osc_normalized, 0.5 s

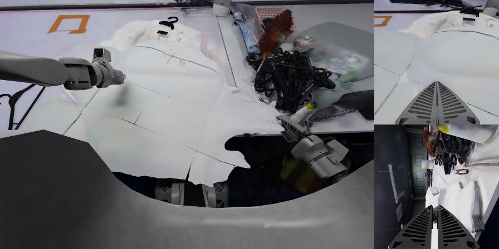R 208 -338 140, 92 35 -16, -15 -6 -99, 11. L 469 347 125, 72 2 -70, 2 -100 -1, 0. Base. Head 0 60. Camera -110 26 653, 50 1 -87, 0 -100 -1

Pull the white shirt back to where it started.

[0.127, 0.014, 0.001, 0.013, -0.009, -0.026, 0.89, 0.023, 0.038, -0.023, 0.000, 0.000, 0.000, 1.00, 0.000, 0.000, 0.000, 0.000, 0.000]
